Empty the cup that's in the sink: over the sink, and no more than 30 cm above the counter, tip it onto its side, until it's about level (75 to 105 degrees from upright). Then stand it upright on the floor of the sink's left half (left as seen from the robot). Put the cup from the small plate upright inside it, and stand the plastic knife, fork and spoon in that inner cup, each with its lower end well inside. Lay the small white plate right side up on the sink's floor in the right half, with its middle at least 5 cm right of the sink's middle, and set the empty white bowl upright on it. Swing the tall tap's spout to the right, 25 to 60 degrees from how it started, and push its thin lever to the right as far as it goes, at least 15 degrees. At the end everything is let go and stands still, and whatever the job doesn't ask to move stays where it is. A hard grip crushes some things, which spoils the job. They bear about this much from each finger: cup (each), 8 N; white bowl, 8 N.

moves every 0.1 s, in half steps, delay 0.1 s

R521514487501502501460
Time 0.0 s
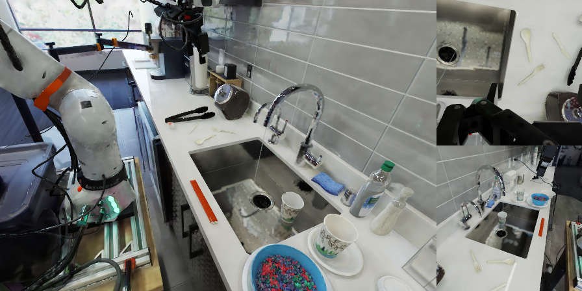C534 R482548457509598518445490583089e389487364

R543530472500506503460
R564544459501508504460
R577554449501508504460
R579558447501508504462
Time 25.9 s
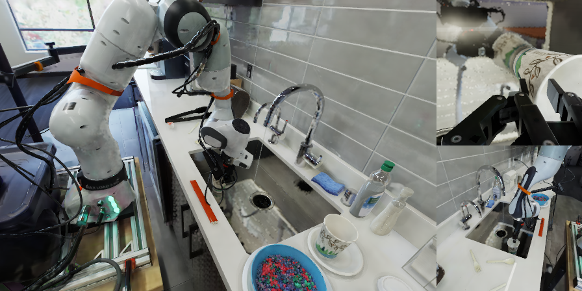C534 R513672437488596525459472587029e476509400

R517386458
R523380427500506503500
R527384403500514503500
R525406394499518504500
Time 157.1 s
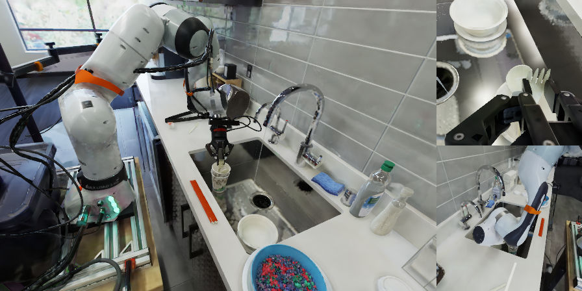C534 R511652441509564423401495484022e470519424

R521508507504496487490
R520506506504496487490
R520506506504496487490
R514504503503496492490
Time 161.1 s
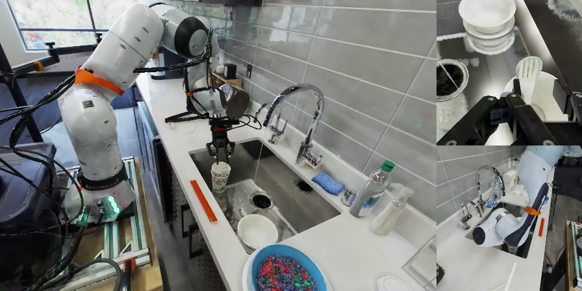C534 R513653443514565425402500482043e470518425

R463372542523508497500
R449372531534512497500
R436378512544514496500
R431388498548514495500
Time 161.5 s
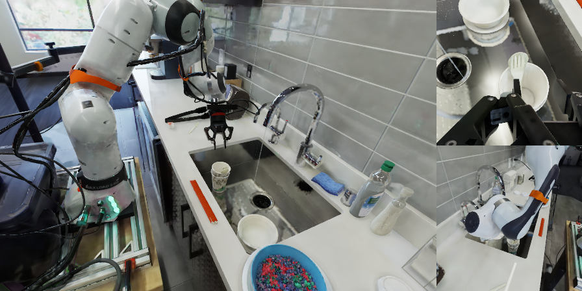C534 R510639453511571431401501486043e464509421

R428392490550514493500
R425396487550514493500
R424398488551516492500
R425398490551516492500
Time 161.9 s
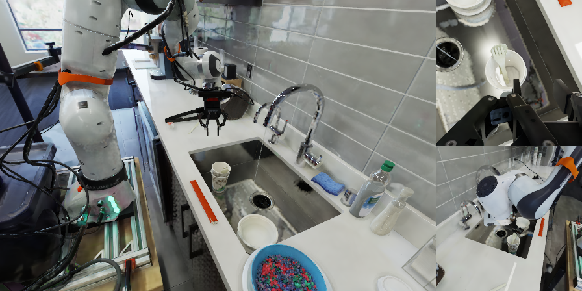C534 R499623457506588453400505496043e448492406

R428408498552514490500
R431416507552514490500
R433436524552514490500
R433454538552516490500
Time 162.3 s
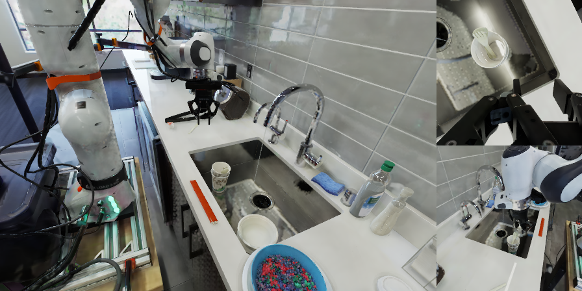C534 R489611460504597478400506506043e428483395

R438478556548514492500
R443498568545512492500
R453508563537510495500
R460520568533510496500
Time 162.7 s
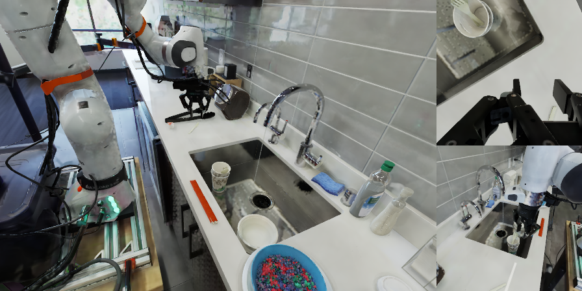C534 R481609469507600501401507515043e416481389

R464530572530510499500
R464538583530510499500
R469534568523510500500
R469540573521510502500
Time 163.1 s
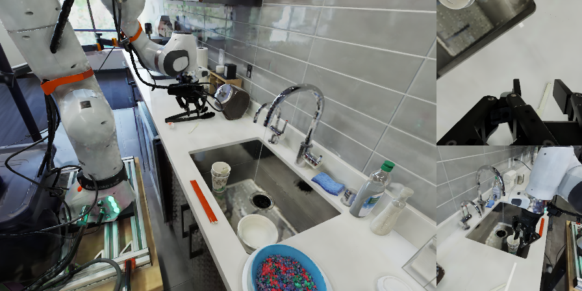C534 R477611477509598515402507518043e416481389

R470544578523512503500
R467548589525512503500
R470542572518510504500
R470548572518510504500
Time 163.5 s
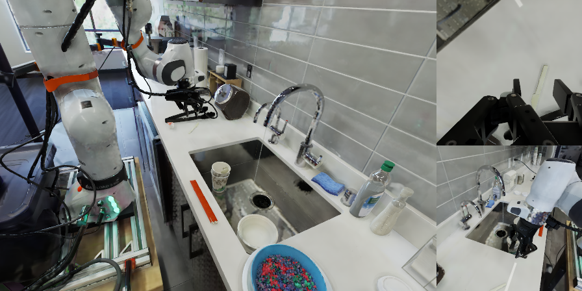C534 R474618488511596527403505523043e424483396

R473552575518510501500
R474552582520508503500
R476552572517508503500
R486554557513506504500
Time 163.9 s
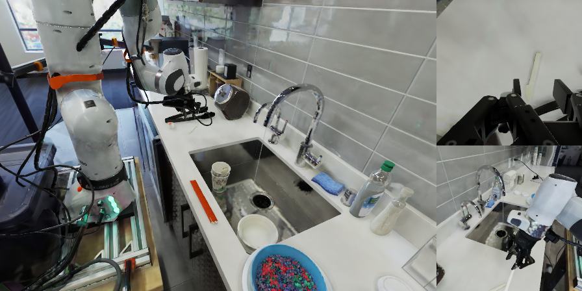C534 R470624496513593535403503526043e432485403

R493550544508506503500
R496546533504504501500
R497538528
R498532524
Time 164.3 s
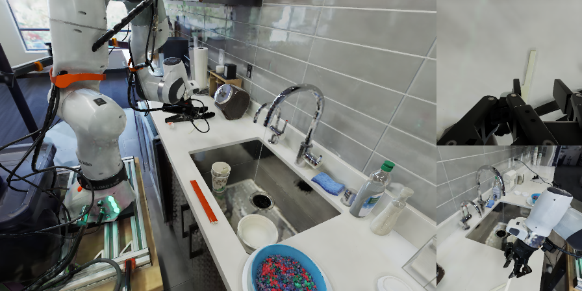C534 R469631501512591539404501528043e437489411

R497528523
R500526520501502501500
R499526518
R499526518503504503500
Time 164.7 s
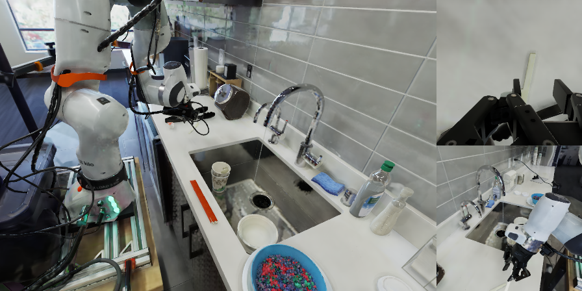C534 R468634502512591539404501528043e438491415

R500522517
R499516516
R500510514
R500506514
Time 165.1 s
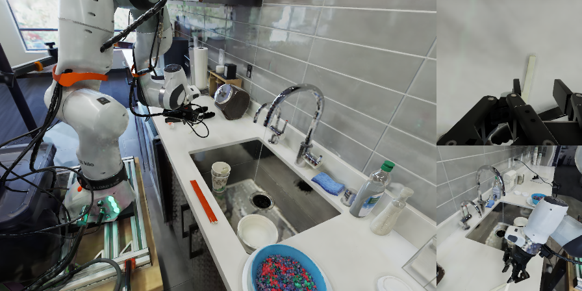C534 R468637503512591540404500528043e439493417

R500504511
R500504511
R499506510
R499506507
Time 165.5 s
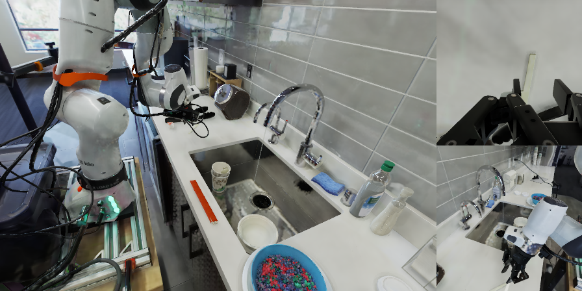C534 R468637503512591540404500529043e439493418

R499504504
hold
hold
hold
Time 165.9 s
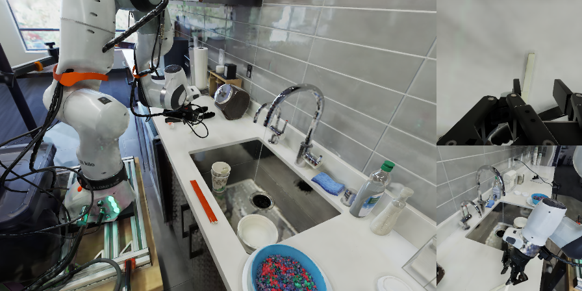C534 R468638504512591540404500529043e439494419

hold
hold
R501520507500498500488
R503538517500496500488
R504538518500496500491
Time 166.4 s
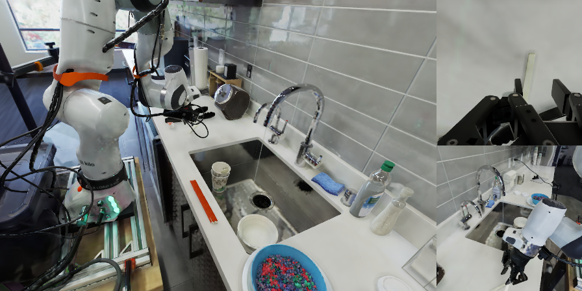C534 R468638504512591540404500529040e439494419

R506546523
R507546524
R507544524500496497500
R506538523
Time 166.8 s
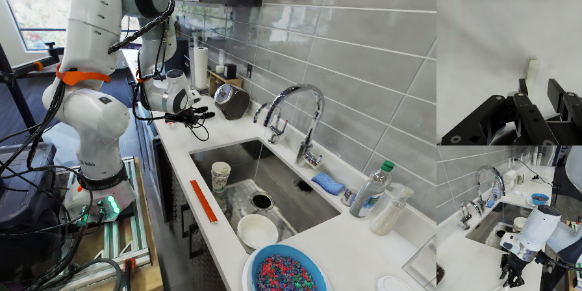C534 R469644507511591540404499529030e442498424

R506530520
R504524516
R507520513
R507520510501496499500
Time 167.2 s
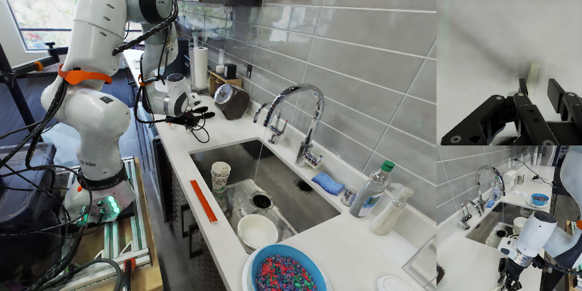C534 R469648509511591540404500528030e443502428

R506516509
R506516506
R506514503
R504512501
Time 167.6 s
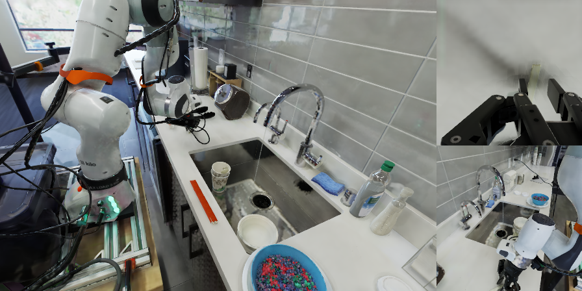C534 R469650510511591540404499528030e443504430

R504512501
R504508501
R504508499
R504508499
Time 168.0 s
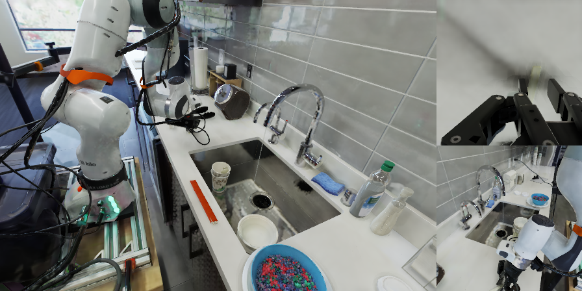C534 R469651510511591540404499528030e444504431

R504508499
R504508499
R504506499
R504506499
R503506497
R503506497
